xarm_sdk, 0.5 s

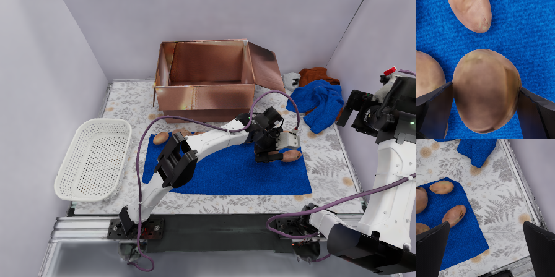R 246 -410 308, 69 -28 -67, -39 -92 -1, 84. L 268 -195 79, -2 -60 -80, -99 14 -8, 69. Camera -126 23 852, 51 2 -86, 0 -100 -2
right.set_servo_cartesian([246.2, -410.5, 308.5, -179.3, -47.9, -23.3])
right.set_gripper_position(772)
left.set_servo_cartesian([268.2, -195.4, 79.3, -174.0, -36.2, -101.5])
left.set_gripper_position(635)

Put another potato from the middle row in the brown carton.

right.set_servo_cartesian([246.2, -410.4, 308.4, -179.2, -48.0, -23.4])
right.set_gripper_position(775)
left.set_servo_cartesian([307.6, -168.7, 182.9, -166.6, -45.1, -98.2])
left.set_gripper_position(258)
